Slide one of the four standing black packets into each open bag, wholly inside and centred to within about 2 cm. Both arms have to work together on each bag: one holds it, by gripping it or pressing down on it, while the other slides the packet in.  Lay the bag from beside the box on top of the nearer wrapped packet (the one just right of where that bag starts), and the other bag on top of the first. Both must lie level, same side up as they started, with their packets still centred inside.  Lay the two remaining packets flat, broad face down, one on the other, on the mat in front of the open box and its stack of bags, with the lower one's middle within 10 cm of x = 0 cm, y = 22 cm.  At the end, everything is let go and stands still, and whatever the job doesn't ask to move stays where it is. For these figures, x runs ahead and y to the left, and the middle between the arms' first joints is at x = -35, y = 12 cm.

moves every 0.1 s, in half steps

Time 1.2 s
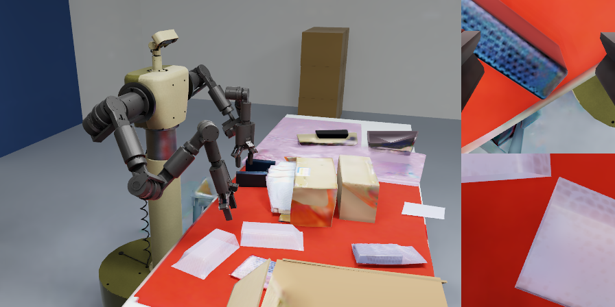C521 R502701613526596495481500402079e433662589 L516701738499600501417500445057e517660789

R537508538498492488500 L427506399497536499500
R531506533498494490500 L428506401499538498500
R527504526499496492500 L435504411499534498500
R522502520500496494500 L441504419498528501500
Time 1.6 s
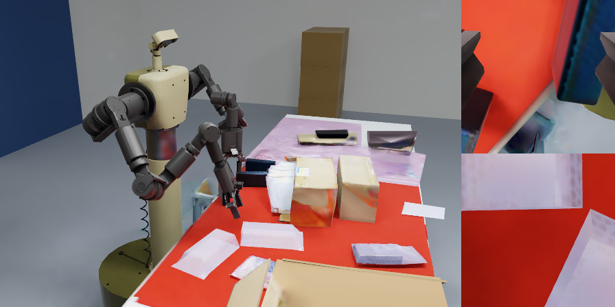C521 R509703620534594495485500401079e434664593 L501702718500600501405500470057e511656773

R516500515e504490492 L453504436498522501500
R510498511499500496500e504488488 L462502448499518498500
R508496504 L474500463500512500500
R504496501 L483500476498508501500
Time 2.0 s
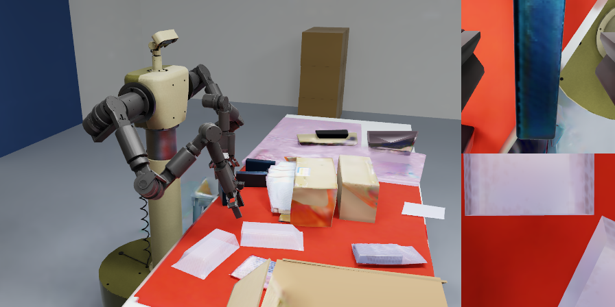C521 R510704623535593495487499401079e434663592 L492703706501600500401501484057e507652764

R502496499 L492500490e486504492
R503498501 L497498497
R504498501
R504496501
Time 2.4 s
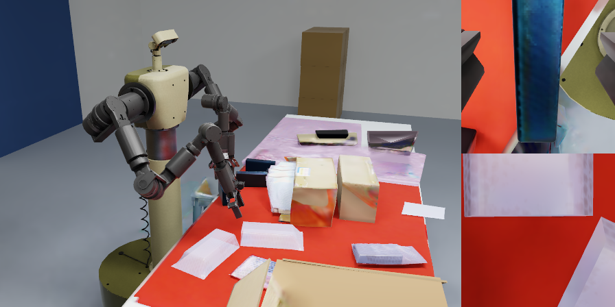C521 R511704622535593494487499401079e434663592 L492703705501600500401501485057e506652763

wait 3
L498512511
L496522525
L495542534
L495558538
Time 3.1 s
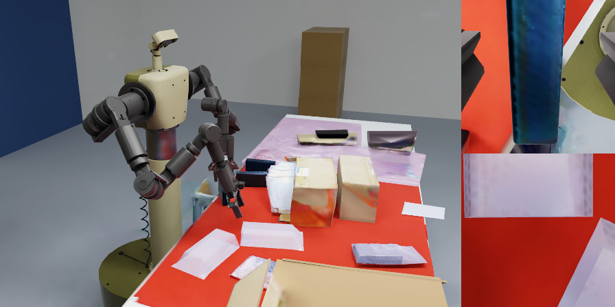C521 R511704622536593494487499401079e434663592 L491708709501600499401501486057e503659767

L496560525
L496556508
L499538503
L498522501
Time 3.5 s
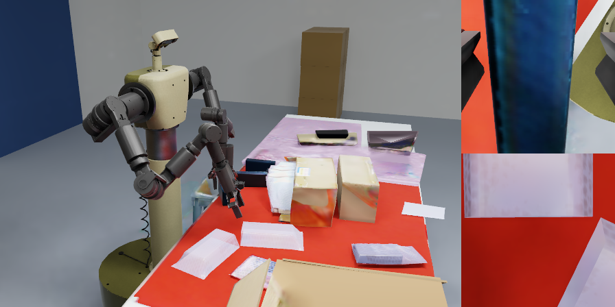C521 R511704622536593494487499401079e434663592 L491719713501600500401501485057e497668772

L500512500
hold
hold
hold
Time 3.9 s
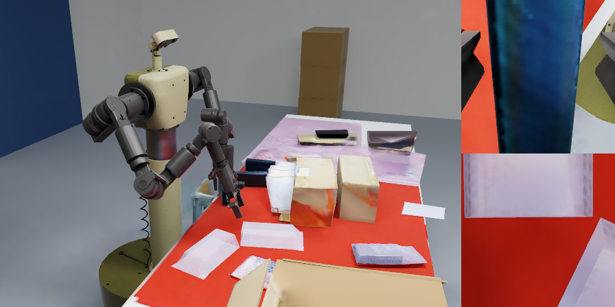C521 R511704622536593494487499401079e434663592 L491720712501600500401501485057e496669772

L500500500501500502460
L500500500501500502460
L500500500500500500460
L500500500500500500467
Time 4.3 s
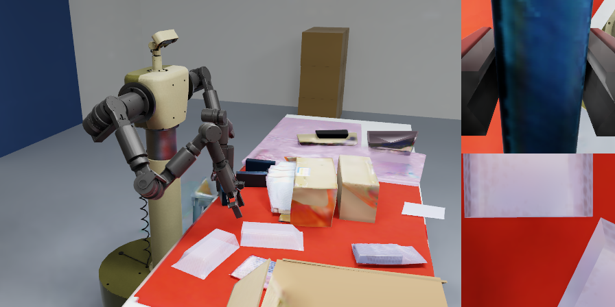C521 R511704622536593494487499401079e434663592 L491720713500600500401501486034e496669772

L500500500500500500467
L500500500500500500467
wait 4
L500484500
L500468500
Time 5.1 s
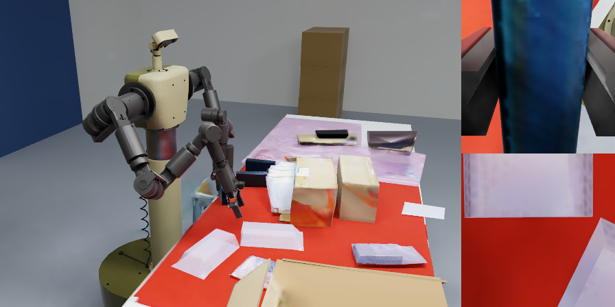C521 R511704622536593494487499401079e434663592 L491719713500600501401500486034e496668772

R497496514502498499500 L502448495496494506490
R493494526 L505436492493490511490
R484490550503496501500e517492513 L512454485483480523490
R479484571e527490522 L518474479472468534490
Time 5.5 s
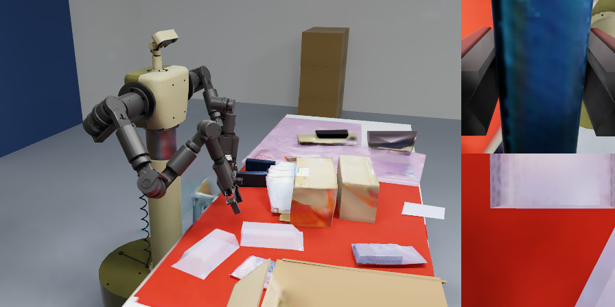C521 R509702630536593497488501401079e437663595 L492707710488599489405485474034e498667773

R477478587502494499500 L522482479467466538490
R474476599502492499500 L521484477467468538490e525528580
R473476601502492499500 L520484478466466536490e522530588
R471476602504492499500 L520484480464468535490
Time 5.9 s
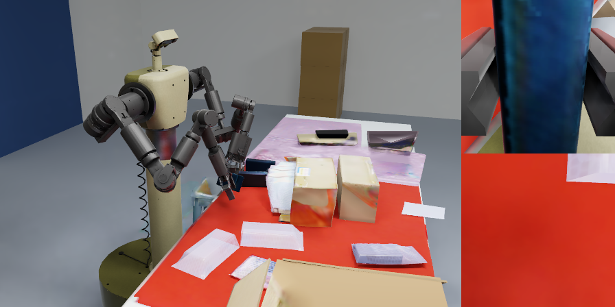C521 R503697651536593500493503400079e444662606 L498704705468585459422452460034e500674788

R471476602504494501500e536484557 L520486480464468535490
R473476601503494501500e538478558 L520484480464468535490
R476476596502492499500 L520484480463466533490e447544571
R474478592504492499500 L520484480462464531490e436542568
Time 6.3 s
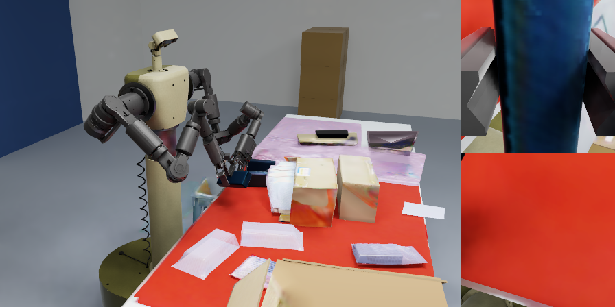C521 R497692673536593504497506400079e451659620 L502700700464560429448424461034e488684800

R476480581502494499500 L521486482462464529490
R481482571502496499500 L520484480462464529490
R486486556e520474527 L520486480466464529490
R488490543502496499500e520470514 L520484480468462529490e401518521
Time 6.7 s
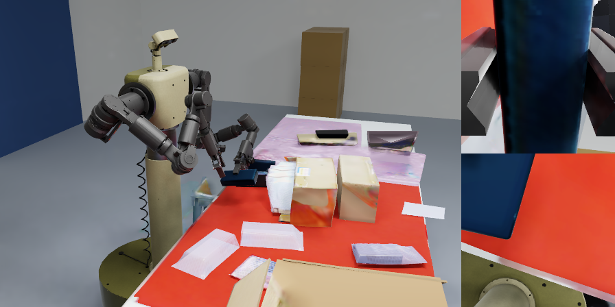C521 R493689686536593506499507400079e454656629 L507697696475534409472408473034e470690806

R491492529 L517486483471464526490e411512524
R494496519 L514490486476468522490
R497498510 L512490487482476520490
Re512480485 L511490490485480516490e459500515
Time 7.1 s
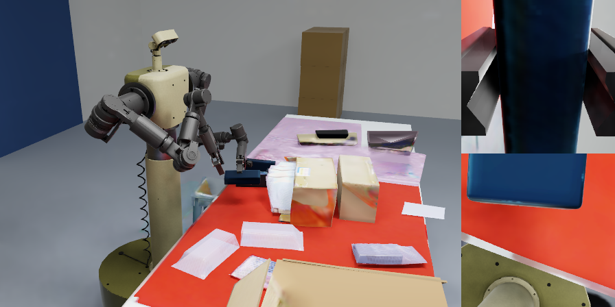C521 R492687690537593508502507400079e456654632 L510695692494514401494401486034e452692808

Re514476480 L509494495489486510490e479502531
L503498497494492507490
hold
Le502500512
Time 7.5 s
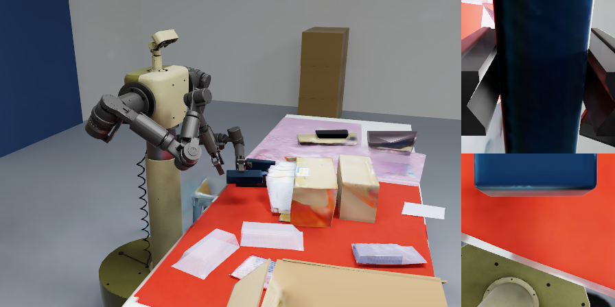C521 R492687690537593507501507400079e457651629 L512694692501509400501400491034e448692811

Le507502512
hold
hold
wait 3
R511504502
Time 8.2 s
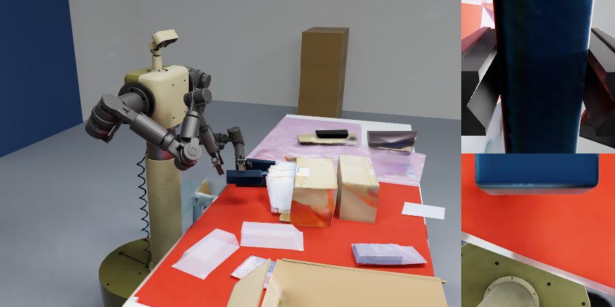C521 R492687690536593507501507400079e457651629 L512694691501509400501400492034e449692812

R522508503499502503500
R527510503
R529512504501502502500e509484490
R525518504e508486486
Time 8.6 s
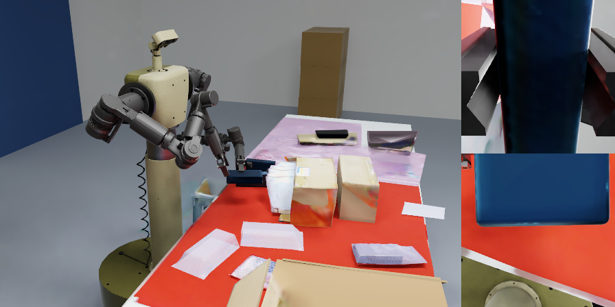C521 R498690691535593507500507400079e458649628 L512694691501508400501400492034e449692812

R520522501
R516526503
R513530502
R511526500
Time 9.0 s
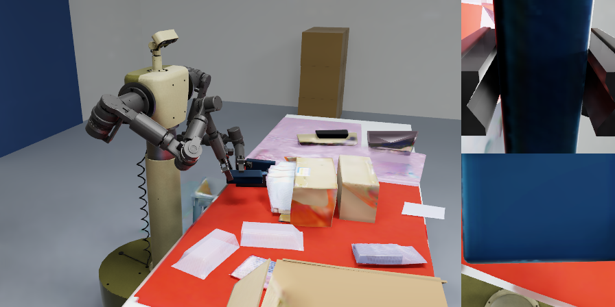C521 R501695692535593507500507400079e458650627 L512694691501508400501400492034e449692812

R509522501
R504512501
Re505490496
Re506490498
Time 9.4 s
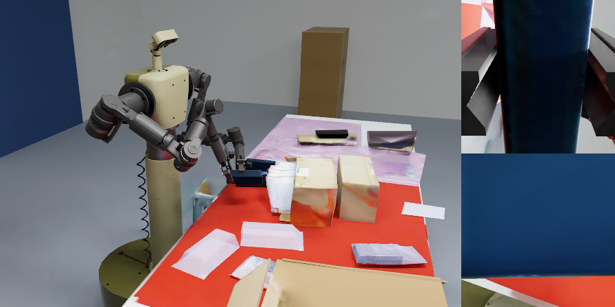C521 R502698692535594507500507400079e457651626 L512694691501508400501400492034e449692812

hold
hold
hold
R500500500500502500460
R500500500500502500460
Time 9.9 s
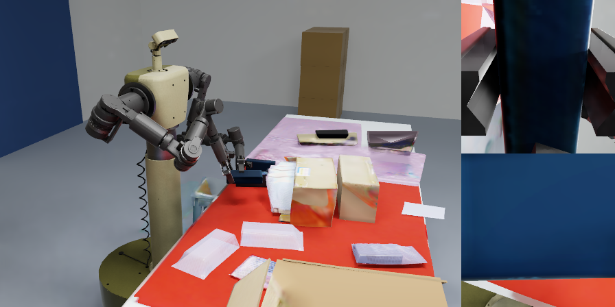C521 R502698692535593507499507400072e457650626 L512694691502508400500400492034e449692812

R500500500500500500460
R500500500500500500460
R500500500500500500460
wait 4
L500500500500500500516
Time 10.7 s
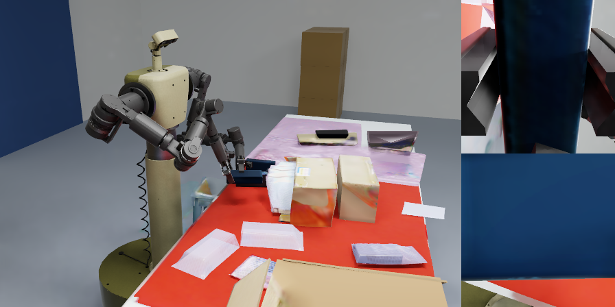C521 R502698692535593507499507400072e457650626 L512694691502508400500400492034e449692812

L500500500500500500516
L500500500500500500515
L500502500500500500507
hold
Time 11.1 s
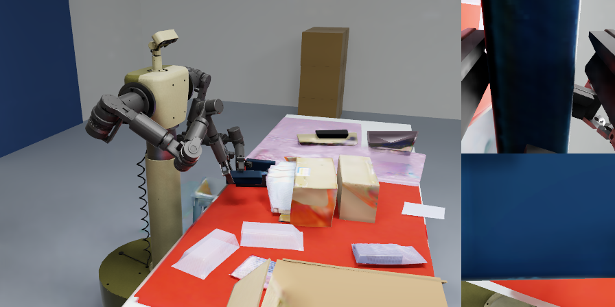C521 R502698692535594506499507400072e457651625 L512693691501508400500400492047e449692812

hold
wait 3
R493500486
R487502471
R474510441497504503490 L501500502e511502524
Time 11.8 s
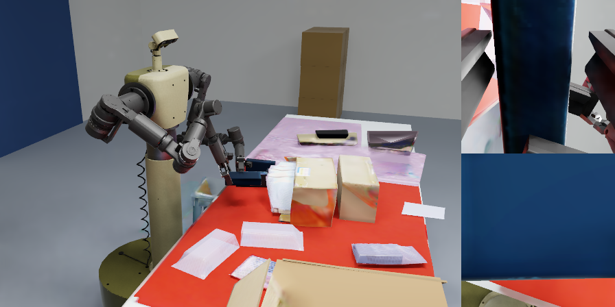C521 R500699687534594506499507400072e456652622 L512693691502508400500400492047e449692812

R463514418497506503490 L499500503504500499500e515502531
R454534410492518507490 L500508460511498500500
R447552409488530513490 L502512418513496500500
R444556412488532509490 L506510394515496499500
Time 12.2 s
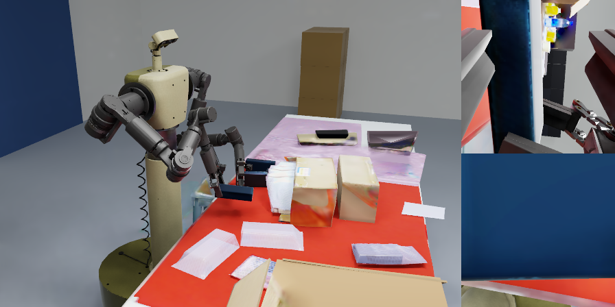C521 R491705670529595497486501401072e452655613 L512695683503514401501401486047e451692808

R444558412489534504490e465524457 L512510381517496500500e546492428
R449554419493528498490e459522447 L520508380518496498500e559486429
R453550424495524493490 L525512382518496496500
R461544435499520492490 L533510381516494496500
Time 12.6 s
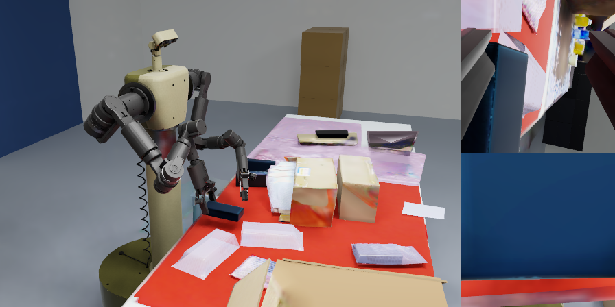C521 R479718651529595485461497408072e442660601 L516700654506530405503405470047e462686786

R466538447502516493490 L536508383516496498500e604462441
R482526457500508494490 L542506389516496496500e635450455
R493522470501504496490e508450465 L549506395517496494500
R500524483 L546508415512498493500
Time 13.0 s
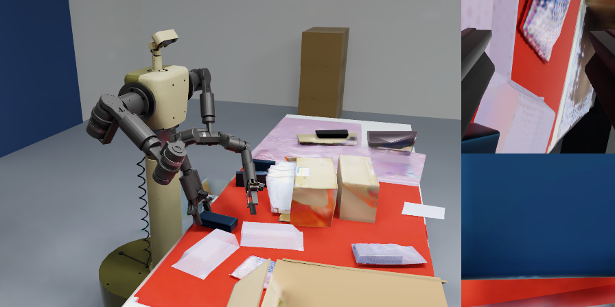C521 R475724644531594484455500411072e445647588 L523703632508542409506409459047e483676774

R507526489 L539504432509498495500
R508524493 L524514461505498496500
R506518493e505490496 L515524488
R503508497e510482498 L505526502
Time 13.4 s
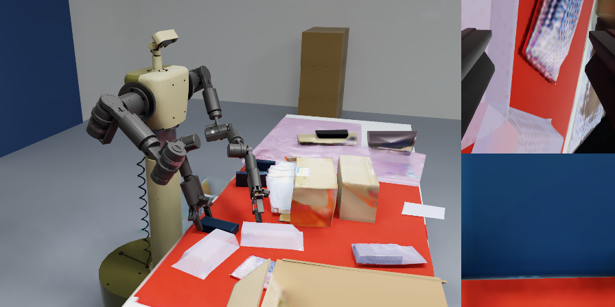C521 R476729642531594484455500411072e444646586 L528708623510546412505411454047e496664767

L501520508
L502518512
L505518513
Re510486503 L506512511
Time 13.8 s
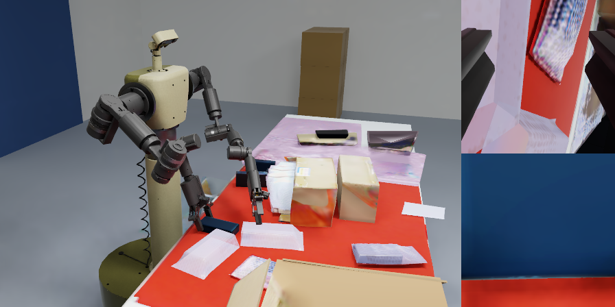C521 R476729642531594484454500411072e444645586 L528710623510545411504411455047e496665768

Re510486503 L507506506
L506504504
L504502505
L505502507
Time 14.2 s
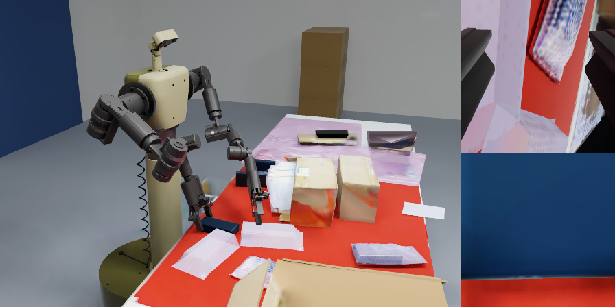C521 R476729642531594484455500411072e445643586 L528710623510545411504411456047e496665768

L507504506
L503502503
hold
hold
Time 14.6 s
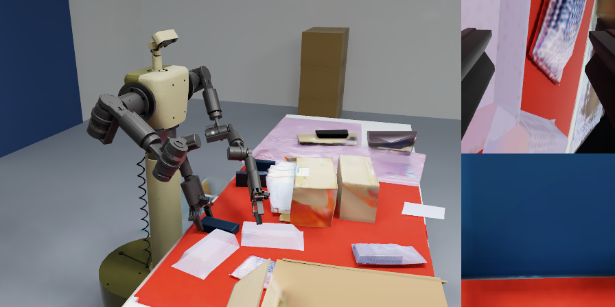C521 R476729642531594484454500411072e445643586 L528710624510544411504410456047e496666769

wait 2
R509498497499498498490
R518494496
R524494491
R527496488
